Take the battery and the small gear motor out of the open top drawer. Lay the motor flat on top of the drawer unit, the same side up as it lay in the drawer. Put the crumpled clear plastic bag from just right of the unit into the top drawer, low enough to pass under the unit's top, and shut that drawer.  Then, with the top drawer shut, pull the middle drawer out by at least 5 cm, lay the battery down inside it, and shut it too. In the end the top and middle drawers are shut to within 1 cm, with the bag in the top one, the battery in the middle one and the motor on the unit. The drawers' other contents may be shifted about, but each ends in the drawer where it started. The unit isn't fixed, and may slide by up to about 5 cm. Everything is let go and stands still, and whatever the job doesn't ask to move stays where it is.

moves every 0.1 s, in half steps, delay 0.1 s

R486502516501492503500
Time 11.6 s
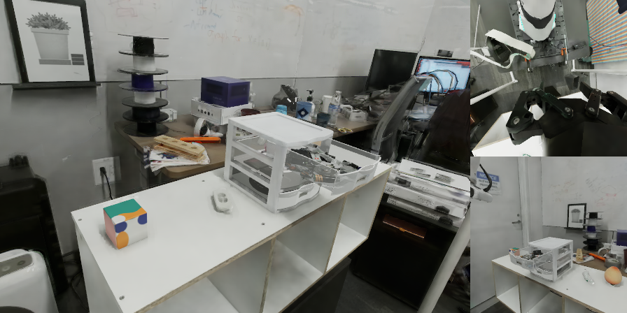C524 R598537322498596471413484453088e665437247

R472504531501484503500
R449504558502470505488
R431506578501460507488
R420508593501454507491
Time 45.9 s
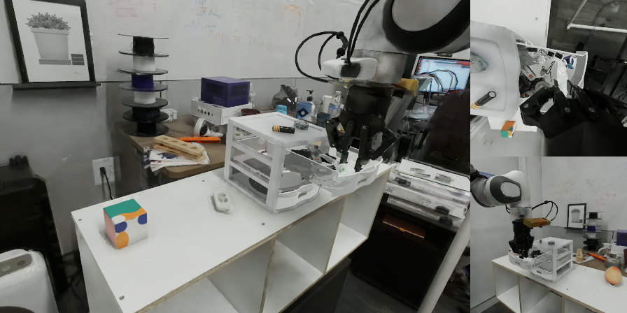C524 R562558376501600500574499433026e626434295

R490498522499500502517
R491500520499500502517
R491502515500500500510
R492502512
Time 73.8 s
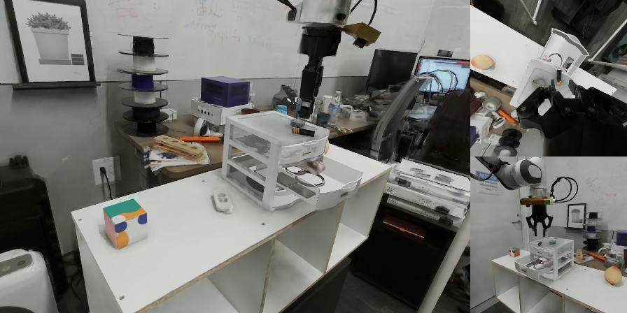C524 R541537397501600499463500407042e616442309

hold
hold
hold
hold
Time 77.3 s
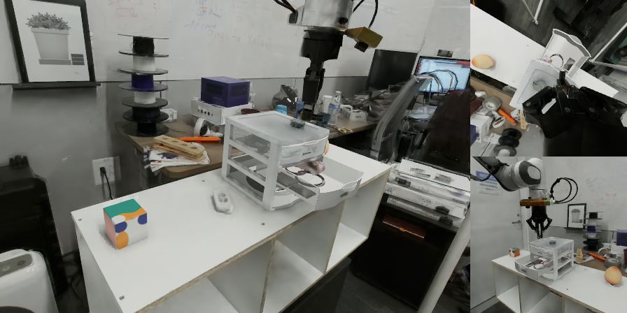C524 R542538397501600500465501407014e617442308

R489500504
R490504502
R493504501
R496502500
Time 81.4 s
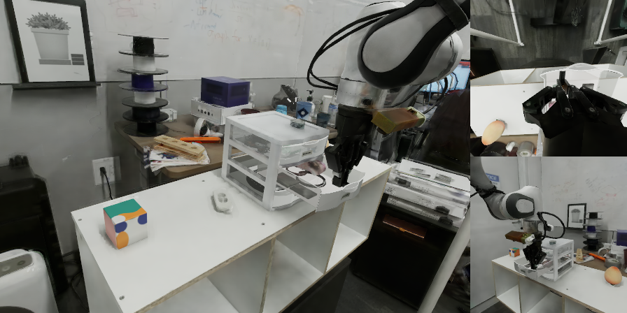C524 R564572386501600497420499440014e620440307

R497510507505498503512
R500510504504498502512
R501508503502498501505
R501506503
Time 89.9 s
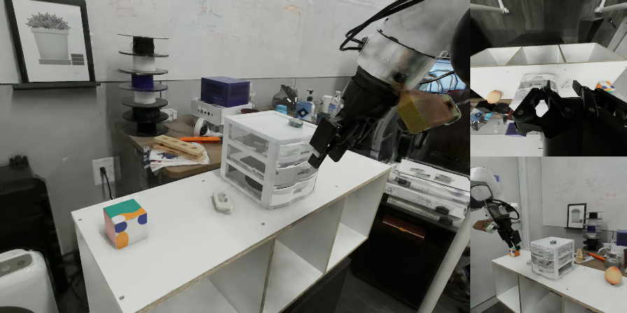C524 R544551366478594527421499439060e631430282

hold
hold
hold
hold
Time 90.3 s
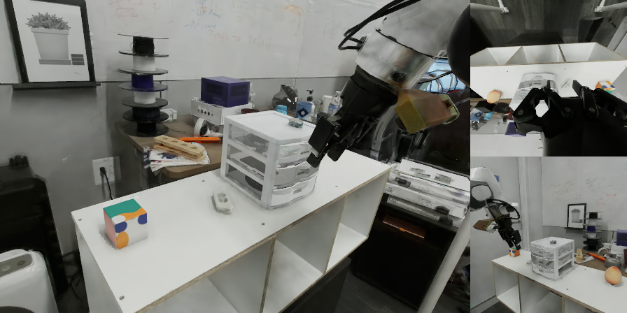C524 R543550366478594527421499439060e631431282

hold
hold
hold
hold
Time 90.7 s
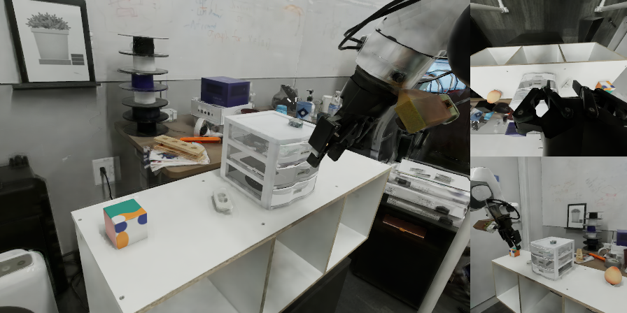C524 R543550366478594527421499439060e631431282

hold
hold
hold
hold
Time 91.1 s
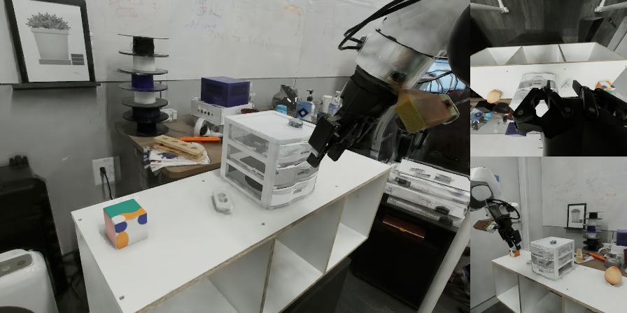C524 R543550366478594527421499439060e631431282

hold
hold
hold
hold
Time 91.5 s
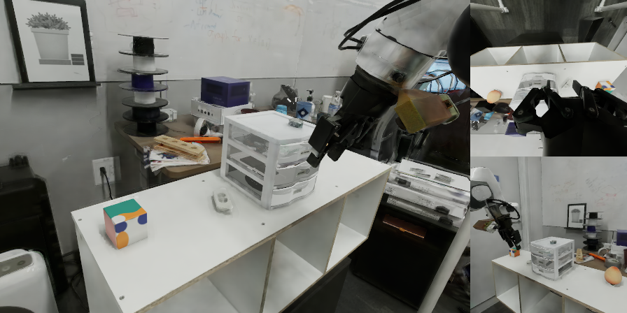C524 R543550366478594527421499439060e631431282

done
